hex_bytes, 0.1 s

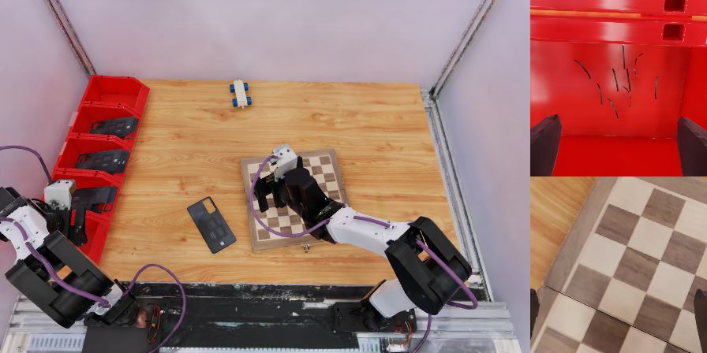R 27 888 474, -49 45 75, 84 4 53, 92. L -488 928 336, 2 92 40, 100 0 -4, 66. Camera 992, 1 87 49, 100 -1 0

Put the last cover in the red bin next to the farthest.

80080080080080080000683C84176B7FA7FF7F8484
